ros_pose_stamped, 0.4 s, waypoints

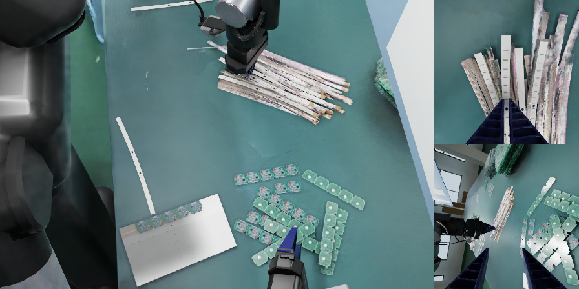R 411 -217 174, 41 85 -34, 17 -43 -89, 45. L 397 227 35, 3 3 -100, 66 75 4, 8. Camera 238 -471 1138, 5 43 -90, 99 -12 0
right_pose: {position: {x: 0.4112, y: -0.2172, z: 0.1743}, orientation: {x: -0.816, y: 0.044, z: -0.224, w: 0.531}}
right_gripper: {position: 0.0452}
left_pose: {position: {x: 0.3970, y: 0.2272, z: 0.0348}, orientation: {x: 0.352, y: 0.936, z: 0.019, w: 0.008}}
left_gripper: {position: 0.0082}

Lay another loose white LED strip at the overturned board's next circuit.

right_pose: {position: {x: 0.4113, y: -0.2170, z: 0.1742}, orientation: {x: -0.816, y: 0.044, z: -0.225, w: 0.530}}
right_gripper: {position: 0.0462}
left_pose: {position: {x: 0.2771, y: 0.1664, z: 0.0413}, orientation: {x: 0.507, y: 0.862, z: -0.006, w: -0.006}}
left_gripper: {position: 0.0000}
